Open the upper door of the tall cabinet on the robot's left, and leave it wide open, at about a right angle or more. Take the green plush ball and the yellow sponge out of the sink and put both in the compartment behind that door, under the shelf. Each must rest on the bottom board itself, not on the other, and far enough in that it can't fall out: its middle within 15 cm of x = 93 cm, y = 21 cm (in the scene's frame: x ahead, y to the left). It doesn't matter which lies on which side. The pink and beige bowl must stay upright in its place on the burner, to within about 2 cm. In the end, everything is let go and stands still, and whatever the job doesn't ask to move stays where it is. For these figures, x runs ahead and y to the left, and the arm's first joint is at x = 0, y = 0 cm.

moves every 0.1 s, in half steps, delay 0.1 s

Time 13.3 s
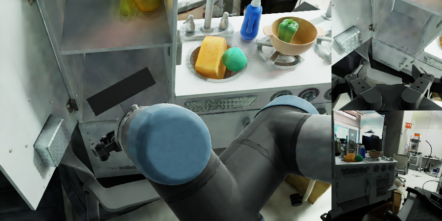C551 R486627346476577559583486553085

R673508633469454471500
R673508633469456471500
R672506636470456473500
R670506640470456473500
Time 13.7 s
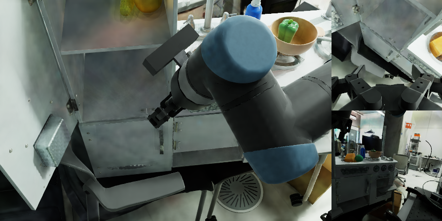C551 R503629360477586545571484568085

R669508642467456472500
R657514650467454472500
R648520660466454470500
R630528671467454472500
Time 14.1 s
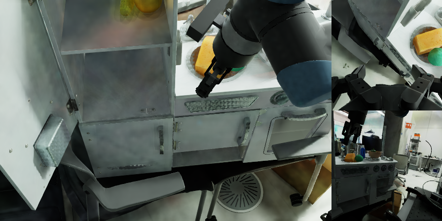C551 R523631377481594529555486582085

R614534680469456471500
R594540685469456471500
R579544691470458473500
R563540668474464475500
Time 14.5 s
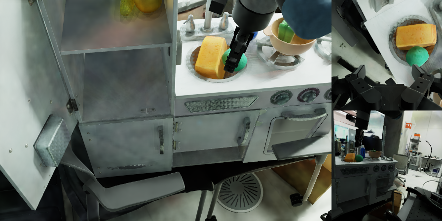C551 R539635400490599512535492593085

R550536643478470480500
R533526598485480485500
R522516560491488491500
R515510533495494496500
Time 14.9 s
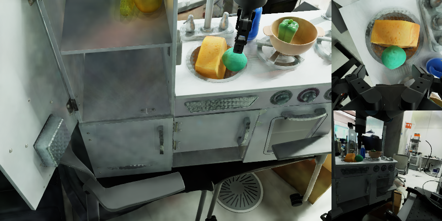C551 R544639417498600502522499597085

R509504518
R507502510
R507500505
R506500503
